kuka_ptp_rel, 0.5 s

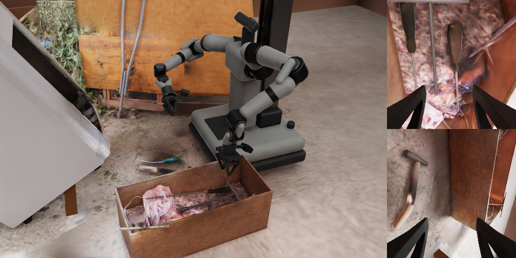R joints -10 66 -20 -125 -43 -59 -29, 333 -84 307, 1 77 -64, 2 64 77, 54. L joints -55 100 -72 -116 -78 -47 -20, 264 399 286, 10 8 -99, -9 99 7, 50. Camera 832 1478 1323, -30 -77 -56, -93 36 0

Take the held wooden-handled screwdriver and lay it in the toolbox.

R: GRIP(54.5)
L: PTP_REL {A1 0.10, A2 0.10, A3 -0.31, A4 -0.10, A5 -0.27, A6 0.40, A7 0.09}
L: GRIP(50.7)
